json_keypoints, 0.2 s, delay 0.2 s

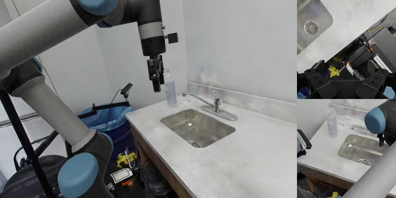R 323 -23 322, 1 -1 -100, -67 -74 0, 85. Camera 71 -441 452, 41 85 -33, 86 -48 -16
{"arm": {"points": [322.7, -22.1, 441.6, 358.6, 16.3, 321.6, 288.2, -61.7, 321.6]}}

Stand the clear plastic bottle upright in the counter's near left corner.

{"arm": {"points": [362.0, -12.9, 466.1, 396.0, 27.3, 346.2, 331.4, -55.5, 346.1]}}
